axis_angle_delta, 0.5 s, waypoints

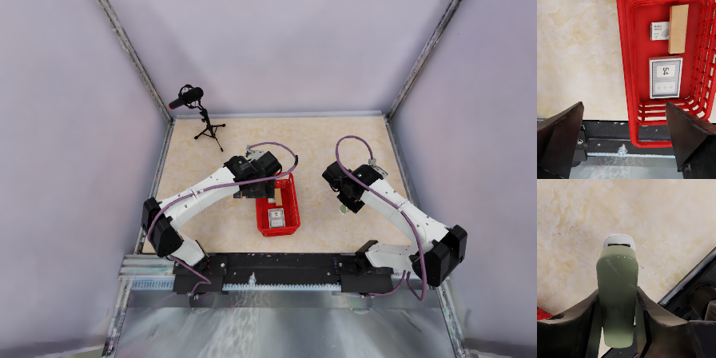R 187 -252 174, 35 -43 -83, -75 -66 3, 30. L 215 93 188, 41 3 -91, 0 -100 -4, 87. Camera -159 18 973, 49 3 -87, 0 -100 -3

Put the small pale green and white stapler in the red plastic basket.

right position: -0.4 16.5 3.0; rotation: -0.08 0.05 1.00 34.8; gripper: 0.0
left position: 7.8 17.5 -1.1; rotation: -0.17 -0.21 -0.96 15.7; gripper: 8.9
